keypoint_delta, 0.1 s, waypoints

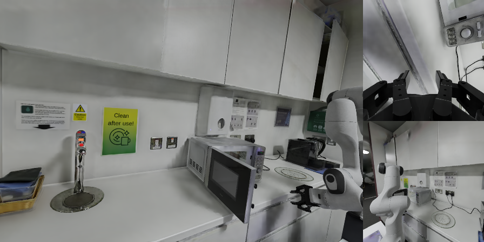R 685 467 952, -29 46 84, 11 -86 50, 45. Camera 489, 1 10 100, 100 -10 0

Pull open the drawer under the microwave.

R493530476489498494459502482
